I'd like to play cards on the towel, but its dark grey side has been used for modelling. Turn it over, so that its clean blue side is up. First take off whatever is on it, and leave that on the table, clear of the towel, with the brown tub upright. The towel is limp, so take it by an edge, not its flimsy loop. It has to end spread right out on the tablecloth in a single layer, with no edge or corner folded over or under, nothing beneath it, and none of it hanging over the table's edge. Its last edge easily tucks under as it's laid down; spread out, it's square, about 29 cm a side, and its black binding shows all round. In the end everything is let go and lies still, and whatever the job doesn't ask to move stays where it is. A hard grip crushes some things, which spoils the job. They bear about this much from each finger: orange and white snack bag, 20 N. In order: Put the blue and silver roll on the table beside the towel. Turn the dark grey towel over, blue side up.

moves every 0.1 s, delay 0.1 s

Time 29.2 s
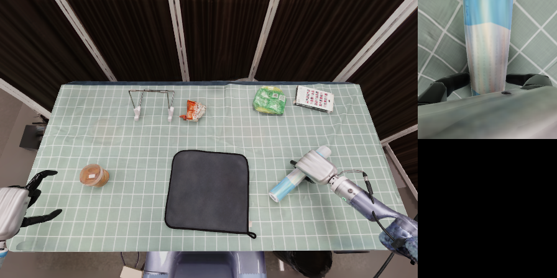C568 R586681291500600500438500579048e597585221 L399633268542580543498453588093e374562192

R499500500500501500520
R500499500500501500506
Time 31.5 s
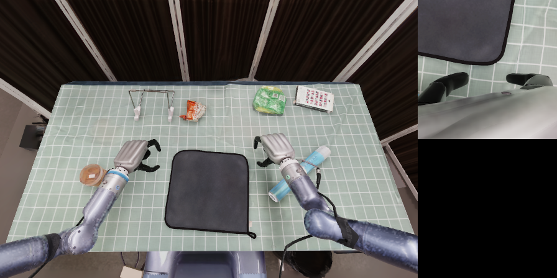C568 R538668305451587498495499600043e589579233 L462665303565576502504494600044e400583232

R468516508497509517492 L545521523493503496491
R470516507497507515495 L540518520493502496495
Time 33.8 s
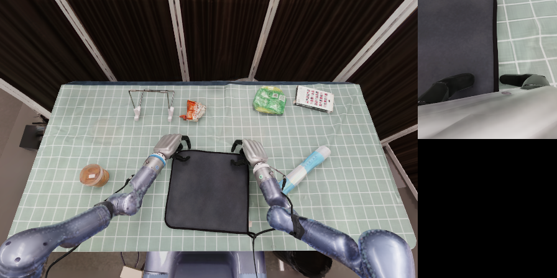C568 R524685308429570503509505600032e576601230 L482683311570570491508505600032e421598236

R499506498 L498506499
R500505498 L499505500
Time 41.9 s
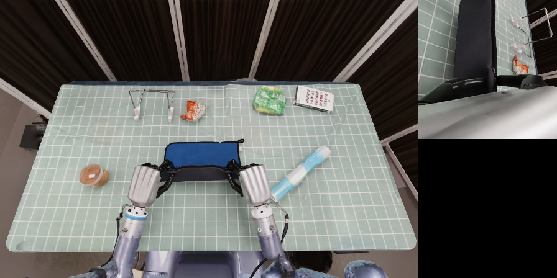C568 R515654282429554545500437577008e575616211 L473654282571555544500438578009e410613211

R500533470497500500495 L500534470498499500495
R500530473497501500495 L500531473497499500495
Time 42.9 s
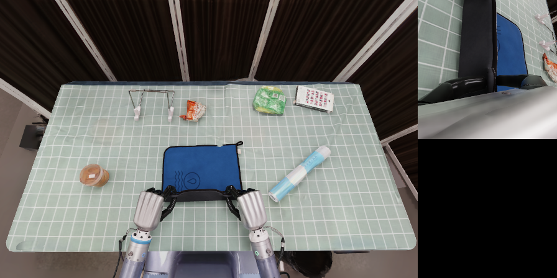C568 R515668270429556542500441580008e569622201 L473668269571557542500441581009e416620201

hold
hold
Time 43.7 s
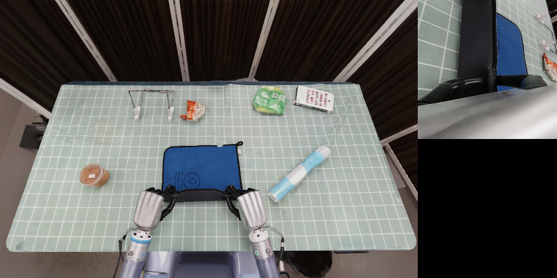C568 R515668270429557542501441581011e569622201 L473668269570557542499442581009e416619201

R511491499496500500516 L494500500500498500495
R521484499492499500505 L489500499500496500495
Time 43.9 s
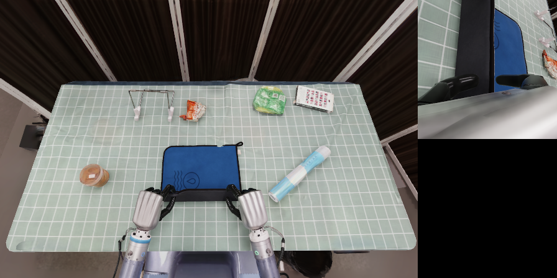C568 R516668270430557542501442581022e572621201 L472668269570558542499442581009e416619201

R537480499488500499500 L485499497500494500495
R542480497486500499500 L484497496500493499495
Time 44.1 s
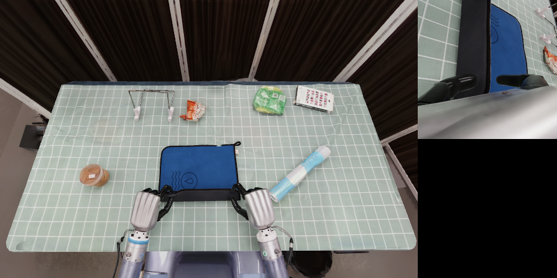C568 R524663270430561537501450586023e584613204 L469668269568558545496442581009e415620199

R539485495488499500500 L490495481498496499495
R531492492489499499500 L497495468495499500495
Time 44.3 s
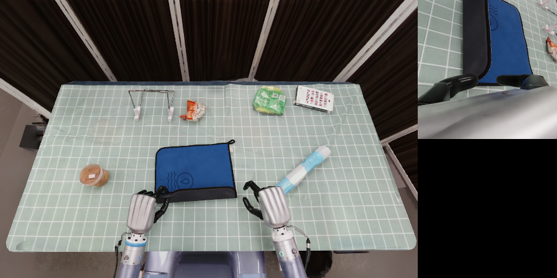C568 R533659269429563532502457590023e593605205 L466667267566558548492442581009e414619197

R518496493491499499500 L501503466491501498495
R509497495494499499500 L501511471489500497495
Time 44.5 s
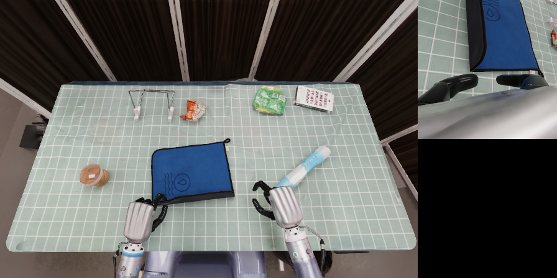C568 R538659268430566528502463593023e598600205 L466667260567560544492447584009e411618195

R501499496497499500500 L500515477490500499495
R498500497 L501515481491501499495
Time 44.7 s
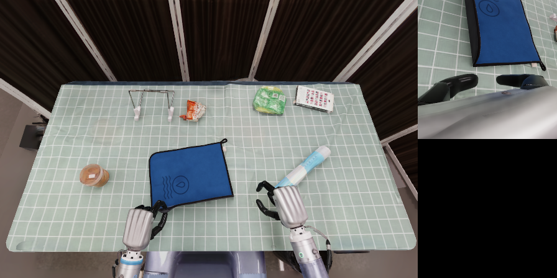C568 R539658268430566526502465594023e599598206 L466669255568562540491453588009e409618193

R497500498 L500513488493501500495
R497500498 L500511493495500501495e496499490
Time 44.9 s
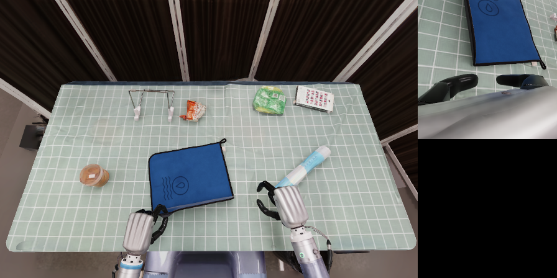C568 R539658268430566526502465594023e599598206 L467671253568562538491455589009e408618192

R497500498 L499509496496500501495e497499491
R498500498 L499508497497500501495
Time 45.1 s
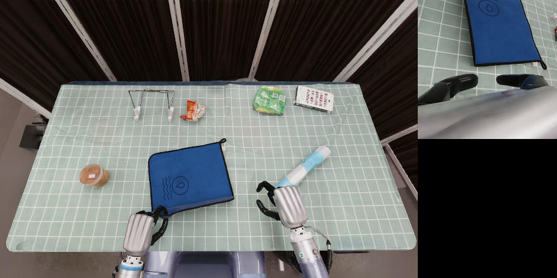C568 R538658267430566526502466594023e599598206 L467671252568562538491456589009e408618191

L499508498497500501495
L499508498497500502495
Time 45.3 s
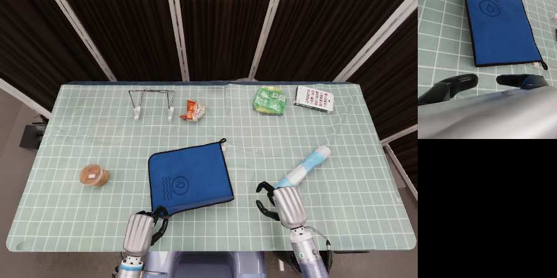C568 R538658267430566525501466594023e599598206 L467671252569562537491456590009e408618190

L499508498497500502495
L499507498
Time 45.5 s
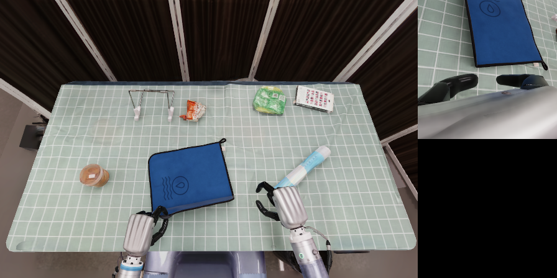C568 R538658267430566525501466594023e599598206 L467671252568563537491456590009e408618190

L499507498
L499508498
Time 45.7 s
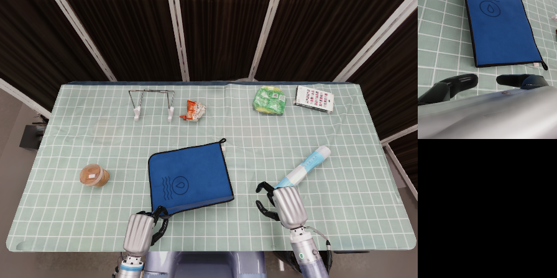C568 R538658267430566525501466594023e599598206 L467671252568563537491457590009e408617190

L499508498
L499508498
L499507487
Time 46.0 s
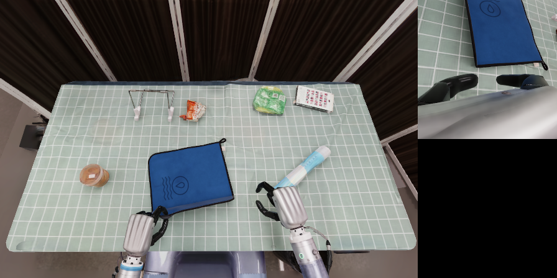C568 R538658267430566525501466594023e599598206 L467671252568563537491457590009e408617190

L499507476
L498506482
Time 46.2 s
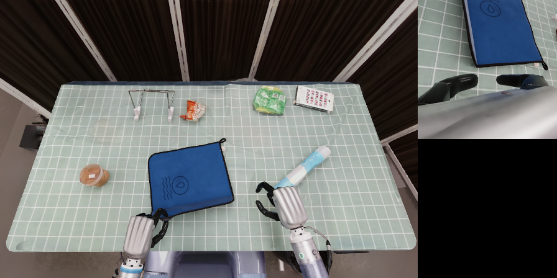C568 R538658267430566525501466594023e599598206 L466673248567565536492459591009e408618188

L500501494
L502500499500501499523
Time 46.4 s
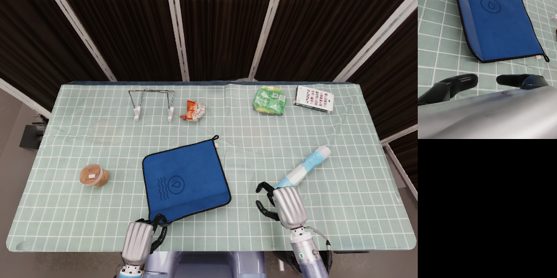C568 R538658267430566525501466594023e599598206 L466673247567565536491459591009e408618187

L502499499500501499523
L502499499500500500514
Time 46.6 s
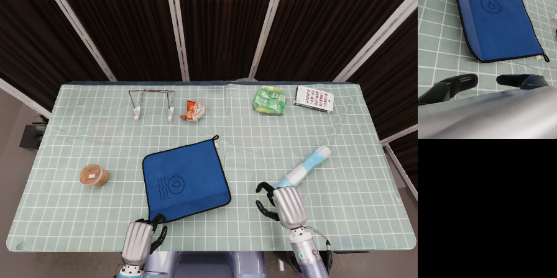C568 R538658267430566525501466594023e599598206 L466673246568564536491459591019e408618187

L502499499500500500505
L502499500
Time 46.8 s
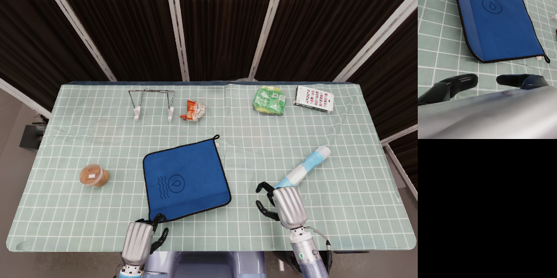C568 R538658267430566525501466594023e599598206 L466673246567565536491459591020e408618187

hold
hold
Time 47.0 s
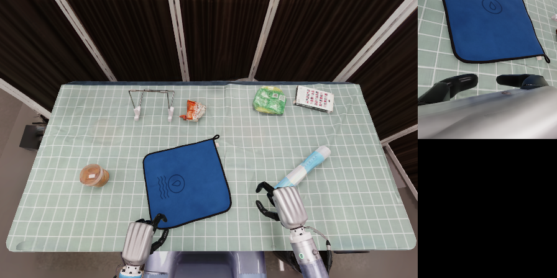C568 R538658267430566525501466594023e599598206 L466673246567565536491459591020e408618187

L495496496
L489491492
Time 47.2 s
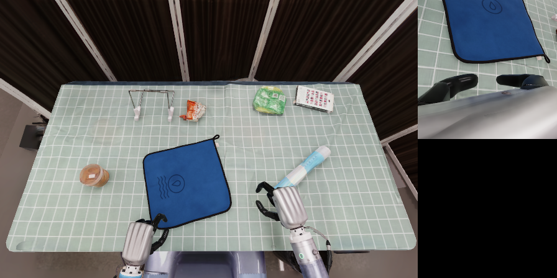C568 R538658267430566525501466594023e599598206 L466672246568564536491459591020e407617186

L472481496497500501500
L460473502494500501500
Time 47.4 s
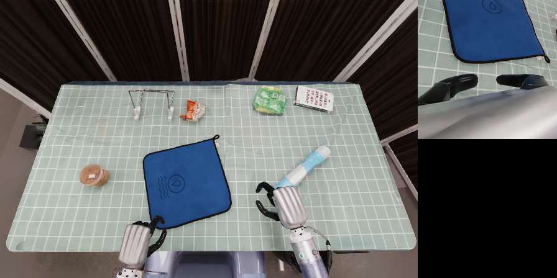C568 R538658267430566525501466594023e599598206 L462669244568565534492460591020e401613187

L458472509494500500500e454460509
L463475514495500500500e463460510
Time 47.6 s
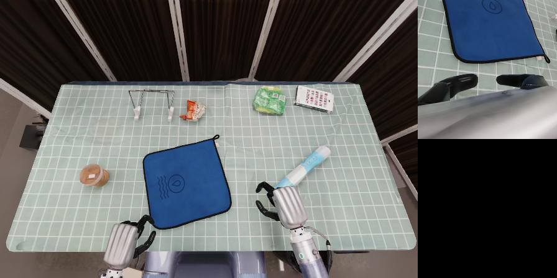C568 R538658267430566525501466594023e599598206 L454663246568566531492465593020e393606189

L476483511
L486491506
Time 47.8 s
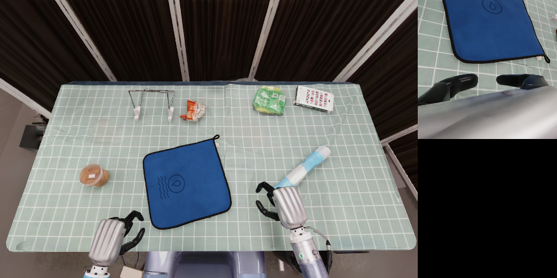C568 R538658267430566525501466594023e599598206 L448659248568567530492466594020e388601191

L495497502
L497499501
